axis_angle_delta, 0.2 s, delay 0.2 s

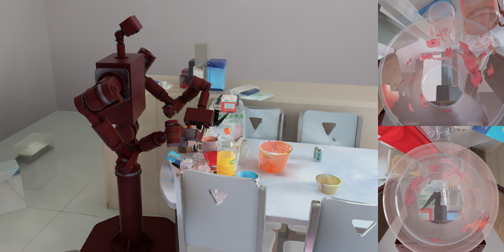R 355 -116 198, 20 81 -56, -97 24 -1, 61. L 368 -61 197, -17 -69 -70, 97 -25 0, 67. Camera 530 -1837 897, -10 93 -34, 99 11 0

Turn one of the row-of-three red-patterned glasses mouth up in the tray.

right position: 0.0 0.0 -0.2; rotation: -0.92 0.39 0.09 0.3; gripper: 2.6
left position: 0.0 -0.1 -0.1; rotation: 0.04 0.49 -0.87 0.1; gripper: 2.6
